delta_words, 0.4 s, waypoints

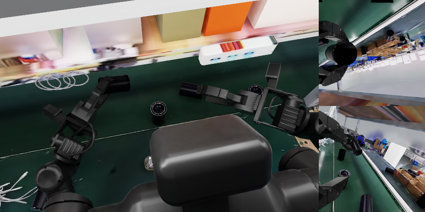R 131 628 383, -83 33 44, 46 85 23, 94. L -177 668 440, 38 18 91, 30 -95 7, 61. Camera 881, 0 88 47, 100 0 0

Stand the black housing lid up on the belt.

R left 119 down 8 away 17 tipnear 8 cw 7 tipleft 18 close 1 L right 18 up 25 near 16 tipaway 4 ccw 2 tipright 16 close 31
